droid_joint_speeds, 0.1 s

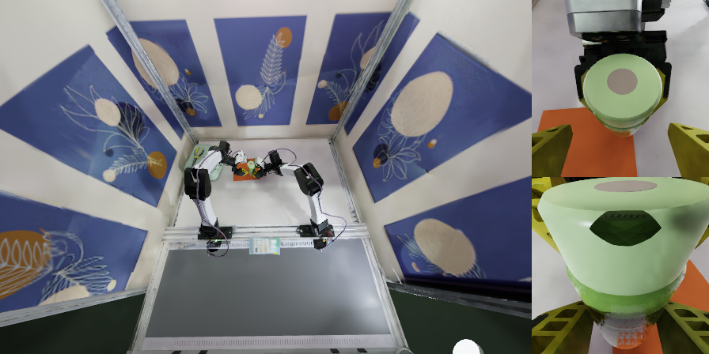R joints 31 124 77 14 -53 -27, 385 81 91, 2 94 -33, 100 -2 0, 50. L joints -8 113 89 -54 53 78, 386 114 135, 1 -80 -59, -100 1 -3, 81. Camera -166 -16 942, 51 1 -86, -2 -100 -2

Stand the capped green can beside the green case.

[0.00, 0.01, 0.02, -0.01, 0.00, 0.00, 0.90, -0.09, 0.01, 0.02, 0.09, -0.04, -0.17, 0.11]
